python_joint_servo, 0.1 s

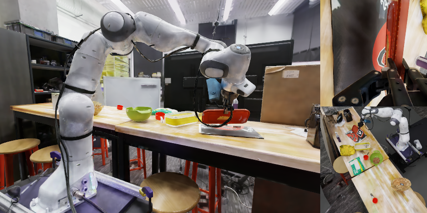R joints -29 18 -32 -102 58 119 -16, 478 -505 116, 64 14 -76, 72 24 65, 13. Camera -387 -553 239, 89 44 -13, 44 -90 1
arm.servo_j([-0.509, 0.310, -0.557, -1.784, 1.018, 2.072, -0.272])
arm.gripper.move(0.013)

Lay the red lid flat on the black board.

arm.servo_j([-0.678, 0.417, -0.504, -1.796, 1.384, 1.934, -0.497])
arm.gripper.move(0.000)
